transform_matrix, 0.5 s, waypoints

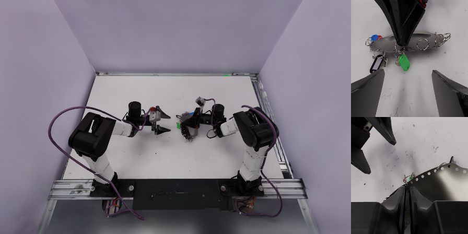R 330 -44 70, 26 95 -17, 78 -31 -54, 2. L 309 44 94, 5 -99 -15, -99 -3 -14, 69. Camera -110 11 854, 52 -1 -86, -1 -100 0
right matrix: 0.570 0.778 0.263 0.330 -0.011 -0.313 0.950 -0.044 0.821 -0.544 -0.170 0.070; gripper: 0.002
left matrix: -0.136 -0.989 0.051 0.309 -0.160 -0.029 -0.987 0.044 0.978 -0.143 -0.154 0.094; gripper: 0.069

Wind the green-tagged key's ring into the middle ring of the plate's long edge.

right matrix: 0.539 0.801 0.259 0.332 0.000 -0.308 0.951 -0.044 0.842 -0.513 -0.167 0.077; gripper: 0.000
left matrix: -0.139 -0.989 0.051 0.310 -0.159 -0.029 -0.987 0.043 0.977 -0.145 -0.153 0.095; gripper: 0.070
